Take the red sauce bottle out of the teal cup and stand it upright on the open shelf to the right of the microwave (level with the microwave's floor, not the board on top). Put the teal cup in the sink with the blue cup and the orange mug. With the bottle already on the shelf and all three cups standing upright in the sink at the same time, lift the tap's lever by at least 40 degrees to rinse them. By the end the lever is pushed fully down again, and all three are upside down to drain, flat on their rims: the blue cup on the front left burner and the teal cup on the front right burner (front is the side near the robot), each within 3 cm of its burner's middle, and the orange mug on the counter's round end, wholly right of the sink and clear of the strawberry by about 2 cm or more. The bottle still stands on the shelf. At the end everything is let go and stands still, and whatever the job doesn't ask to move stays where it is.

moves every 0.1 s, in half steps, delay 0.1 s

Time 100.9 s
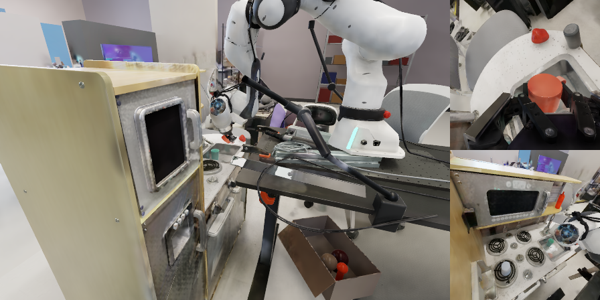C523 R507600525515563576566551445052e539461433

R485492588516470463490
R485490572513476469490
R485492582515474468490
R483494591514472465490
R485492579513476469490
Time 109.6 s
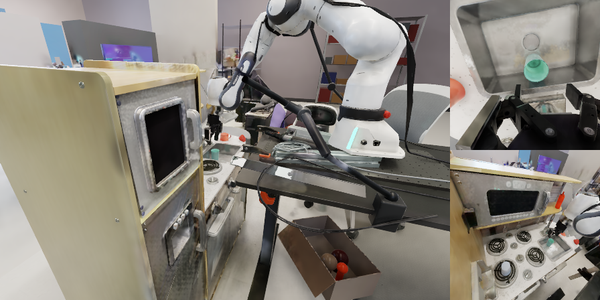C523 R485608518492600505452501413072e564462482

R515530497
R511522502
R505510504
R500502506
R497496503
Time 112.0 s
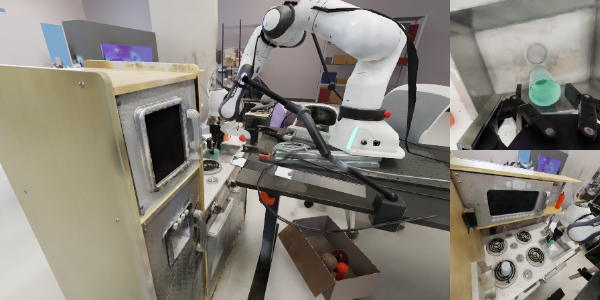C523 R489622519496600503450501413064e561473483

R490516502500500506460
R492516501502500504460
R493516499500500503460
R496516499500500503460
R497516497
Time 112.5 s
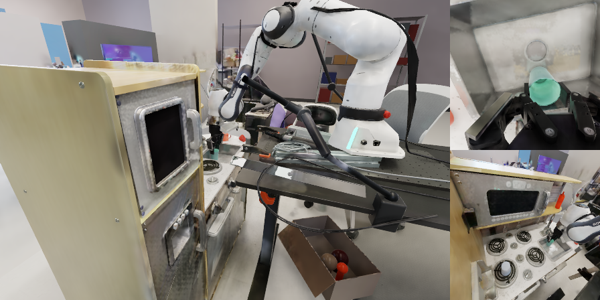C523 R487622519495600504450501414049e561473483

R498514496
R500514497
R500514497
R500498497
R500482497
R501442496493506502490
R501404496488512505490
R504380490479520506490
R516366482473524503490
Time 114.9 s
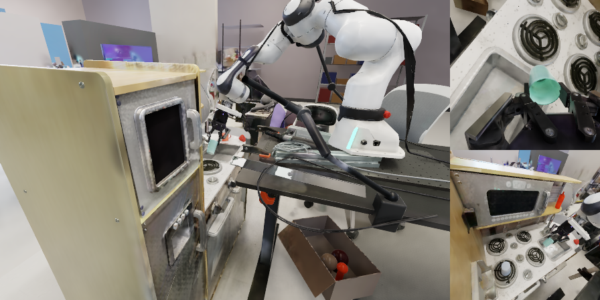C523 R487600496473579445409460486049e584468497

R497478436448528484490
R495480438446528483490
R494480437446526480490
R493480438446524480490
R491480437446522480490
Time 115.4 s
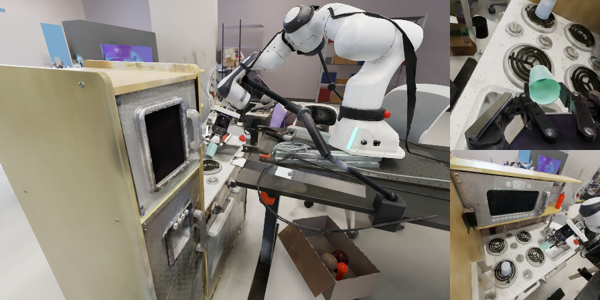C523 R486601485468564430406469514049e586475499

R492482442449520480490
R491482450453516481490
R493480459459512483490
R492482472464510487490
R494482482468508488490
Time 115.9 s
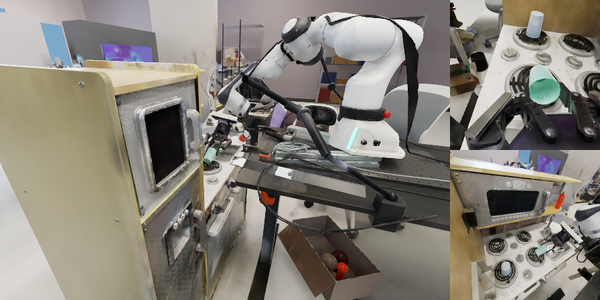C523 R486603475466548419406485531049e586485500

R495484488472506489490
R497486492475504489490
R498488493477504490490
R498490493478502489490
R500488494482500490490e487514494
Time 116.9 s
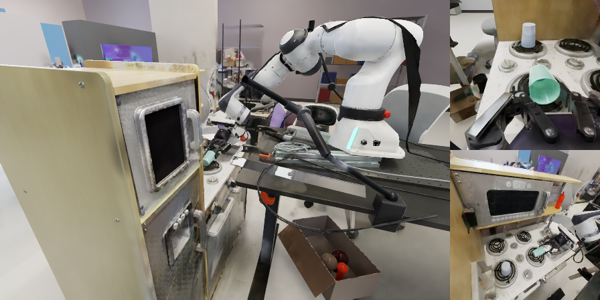C523 R484606473462534414408498539049e586495500

R504484498497496495490
R504484498
R504486501
R506488502
R506492502
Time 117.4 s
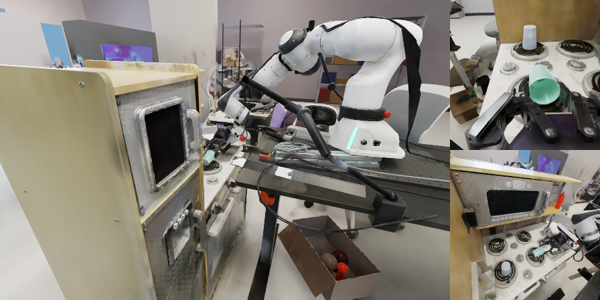C523 R484605472464533413407500538049e584494499

R504494501
R503498497
R502500494
R502500494
R504500495
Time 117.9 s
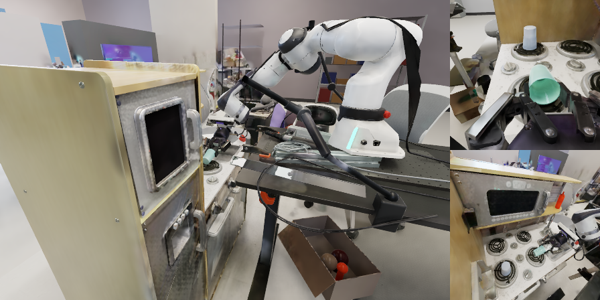C523 R485604473465534413407501537049e584493499

hold
hold
hold
hold
hold
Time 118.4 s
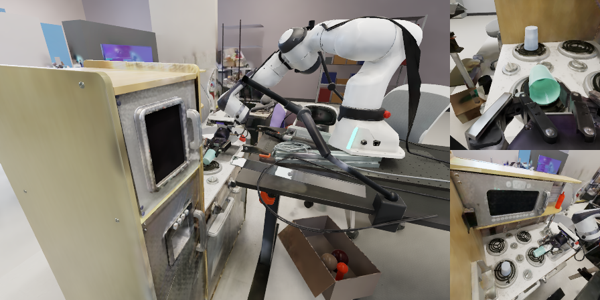C523 R485604472465534412407501537049e584493499

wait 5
R497512503502498501490
R499522504503494500490
R499526504503494500490
R497528503
R496524502
R495520503
R495518503500496500526e478516489
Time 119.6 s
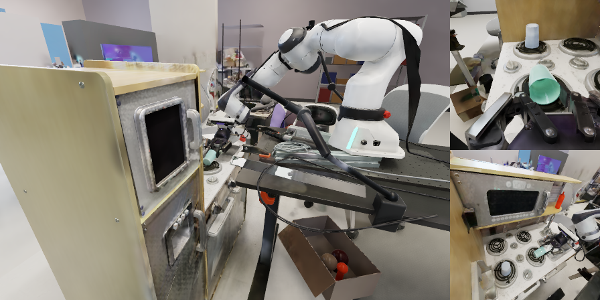C523 R486605473466535413407502537049e584493499

R495516503499496502526e476514488
R496510502499496502526
R493504502497498503518
R493500502514500496509
R495498503529502491500
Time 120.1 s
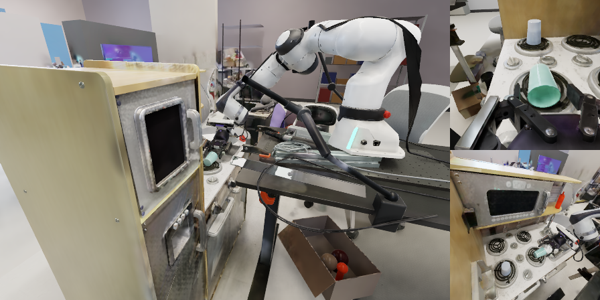C523 R486607472469536412406502534075e581493498

R497500503543502484500
R505494497552500479500
R515490495556498475500
R522490496559498472500
R530490496559500472500
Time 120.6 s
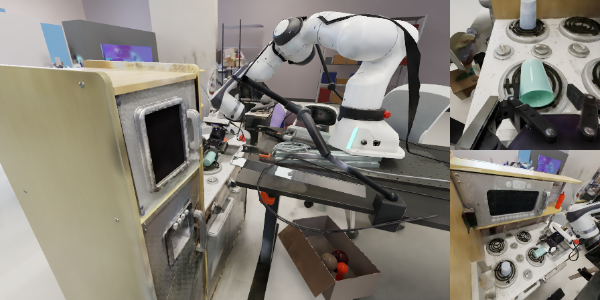C523 R481610472470557423406499535075e575483495

R533490499559502472500
R534490500559502472500
R534490500558502473500
R531488501558502473500
R528486501558502476500
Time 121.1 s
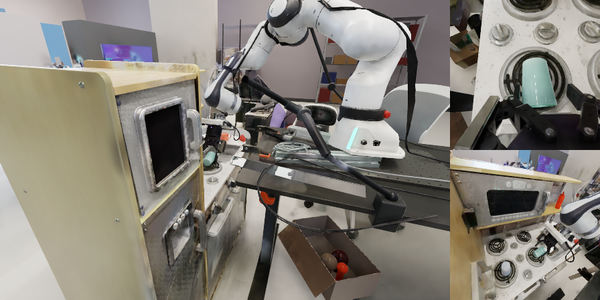C523 R482611471481583448406501535075e564467483

R524484502558504476500
R523484501558504479500
R521482503557504480500
R521484500555504482500
R521486500555504482500
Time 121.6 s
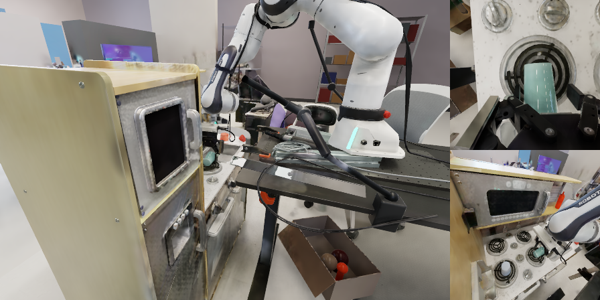C523 R482612471495598480406503535075e550457461

R521488500555504482500
R518490500554504483500
R517492499553504485500
R518498500553504485500
R521508503553504482500
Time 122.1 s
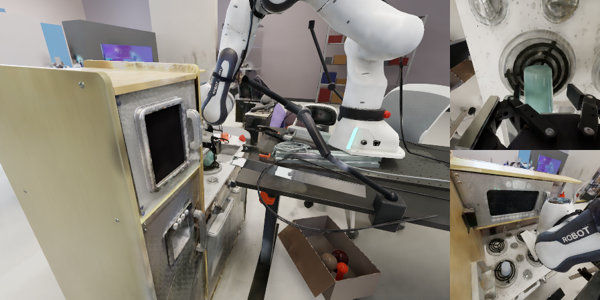C523 R482610471506599515407501536075e541455431

R524512505537504485500
R519514509522504490500
R517514514508504494500
R516512522504504495500
R516510519
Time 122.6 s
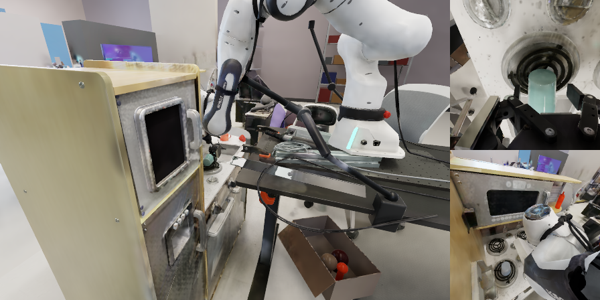C523 R483610469512594534407499536075e540460413

R515510510
R513510503
R507508498
R504508493
R501504493
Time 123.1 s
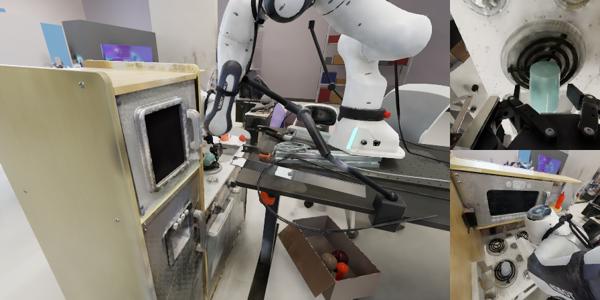C523 R485610472514593534407500537075e539461414

R500502494
hold
hold
hold
hold
R500498500500500500460
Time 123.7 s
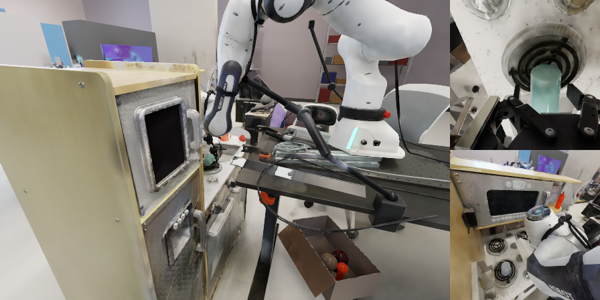C523 R484611471514593534407500537075e539461415

R500498500500500500460
R501498498500500500460
R501498498500500500460
R501498498500500500460
R501500498500500500460
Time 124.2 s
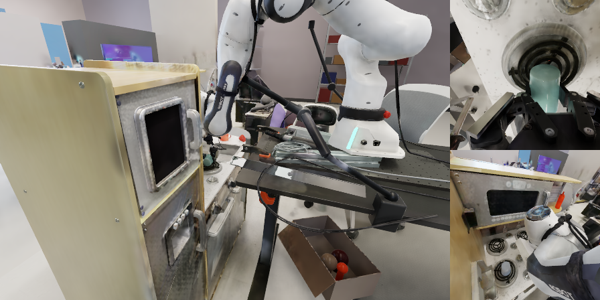C523 R484611471514593534407500537045e539461415

R501500498500500500460
R501500498500500500460
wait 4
R501492498
R501484498
R500470497483500507490
R498456496470500514490
R500454494457500519490
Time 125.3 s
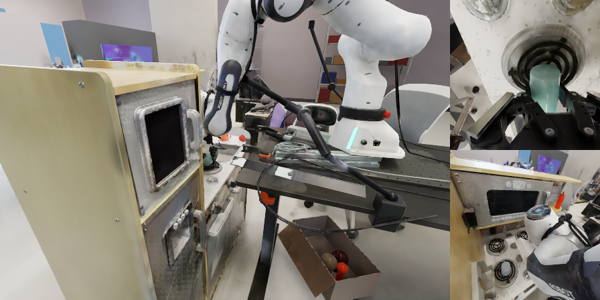C523 R484610471513594532407500538045e540459417

R500452497449500525490
R501456496450500528490
R502462494450500528490
R504468490451500529490
R503474487451500529490
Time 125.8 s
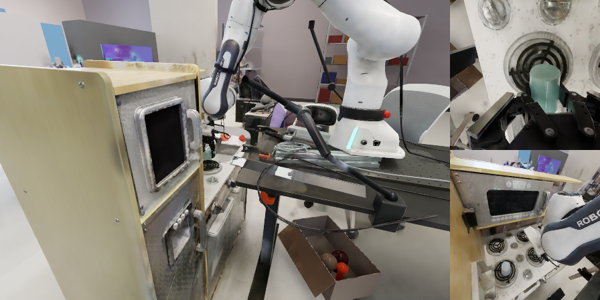C523 R483605470502600502408501539045e546450441

R504478490454500529490
R505484491455500527490
R507488492455500527490
R506496490453502523490
R506504487452502522490
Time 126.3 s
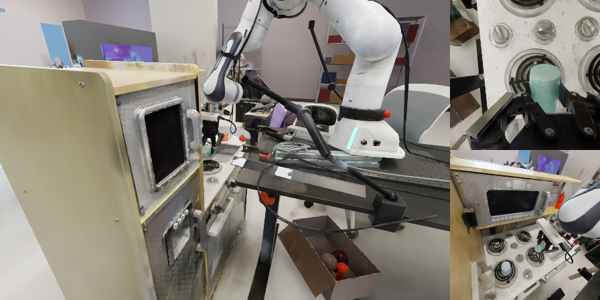C523 R482600468486595471408498540045e559448467

R503510484449502522490
R496514486449502522490
R489518488448502524490
R488520490448504524490
R484522488448504524490
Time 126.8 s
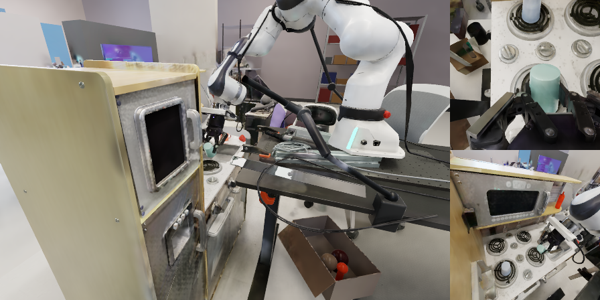C523 R483598467475579444408499540045e572456485

R484524488447506525490
R481526489447506525490
R482528490447506525490
R482530490448506524490
R481534491453506520490
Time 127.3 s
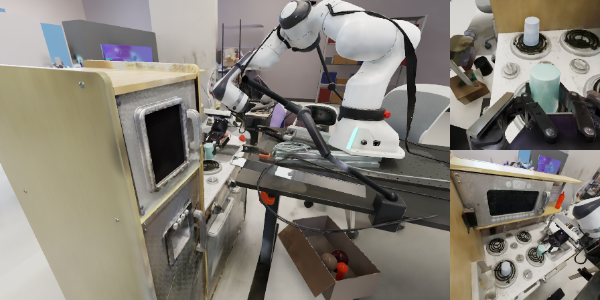C523 R483598465467554423408500539045e581473496

R480538493460508519490
R481538494466508515490
R482538493468506512490
R487532494477506509490
R488526495485506505490
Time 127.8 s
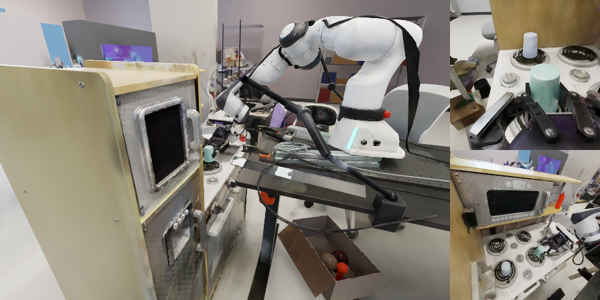C523 R482601465462533414408500540045e584489499

R490522494492506503490
R492516493496504502490
R495516493
R498516493
R501518493
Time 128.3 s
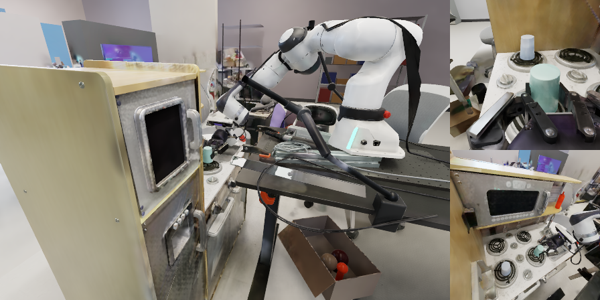C523 R481602465460529413409500541045e584493499

R502518494
R503514497
R501508498
hold
hold
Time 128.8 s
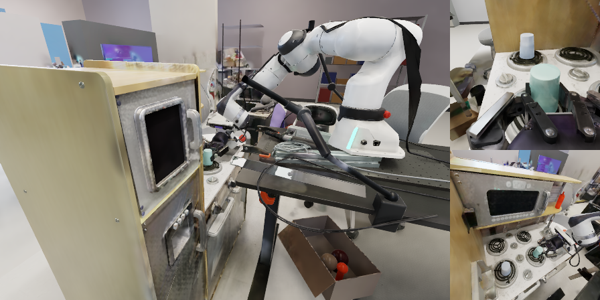C523 R481604464459528413410500543045e584495499

hold
R504498501
R504498501
R504498501
R504496501
R503496500
R503496500
R503496500
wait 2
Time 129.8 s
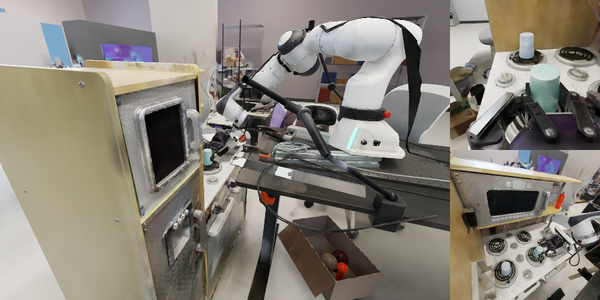C523 R481604464459528413409500542045e583495499

hold
R503500497
R503508497495500496490
R503516497494500495490
R498518499495500493490
R493520502497502495490
R489516504
R486512504e482512490
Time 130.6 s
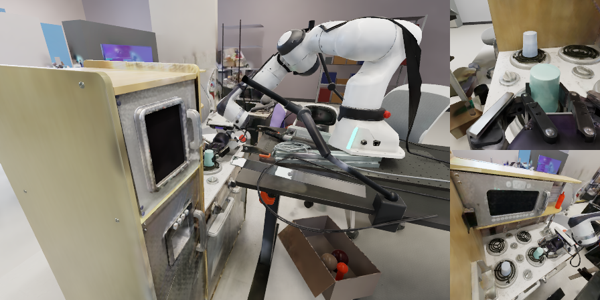C523 R482606463461528412409502541045e583495498

R488508505497502500528e482508490
R489506504497502500528
R490506505499500502528
R493504505500500503527
R495504506500500503518
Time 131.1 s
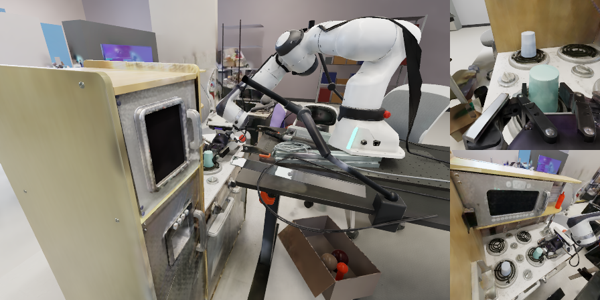C523 R481606463460527412409504542060e581495498

R495504506502500501508
R505486525e496484499
R514468541e505470504
R526444559
R533426568
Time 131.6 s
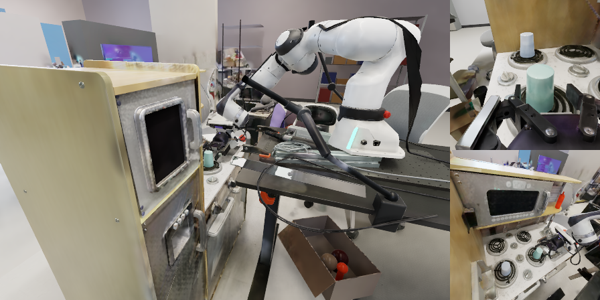C523 R482604467460527412410504542073e581493498

R539406571
R546396569
R553390564
R554386560
R554386557
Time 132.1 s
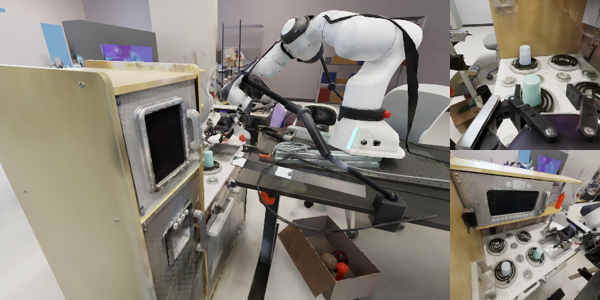C523 R487587482460527412409501542073e586482500

R554386554497502495500
R552386553
R551386554
R538422533
R524456512
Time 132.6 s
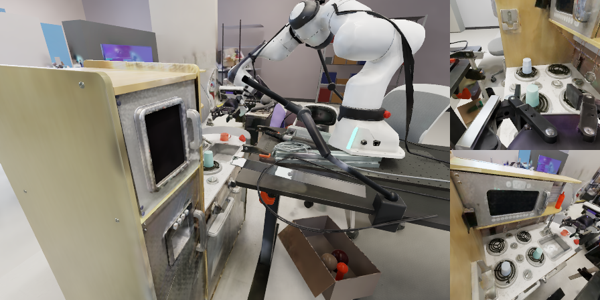C523 R495566496460527412409501542073e593468500

R512486492
R506502484
R504504483
R504504490
R502502494
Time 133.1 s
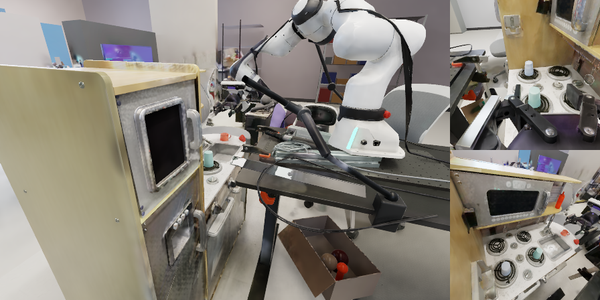C523 R498562497461527412409502541073e596465500

hold
R499504504
R499506504
R499506502
R498506499
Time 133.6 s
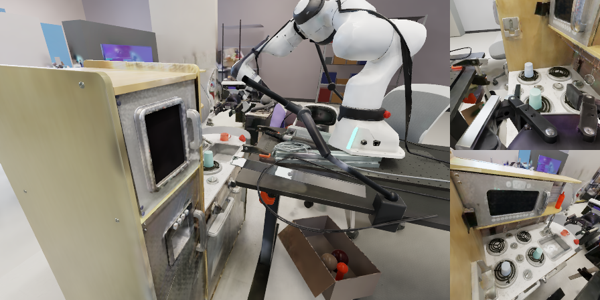C523 R498561496459526412410504543073e597465500

R500504500
hold
hold
hold
hold
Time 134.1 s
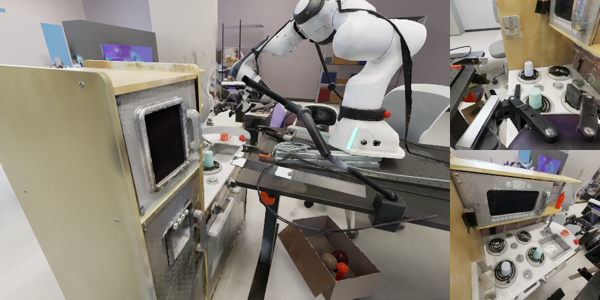C523 R498562496460527412410504543073e597465500

hold
hold
hold
hold
hold
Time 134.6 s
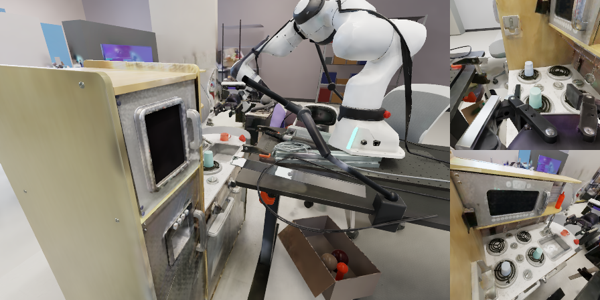C523 R498562496460527412410504543073e597465500

hold
hold
hold
hold
hold
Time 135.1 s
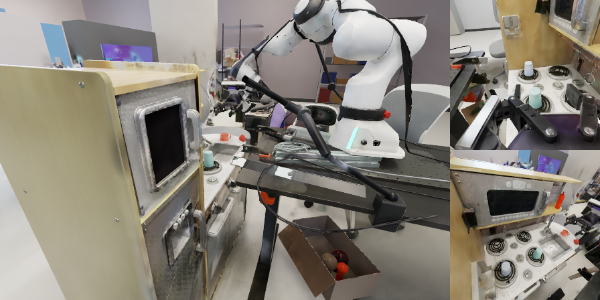C523 R498562496460527413410503543073e597465500

hold
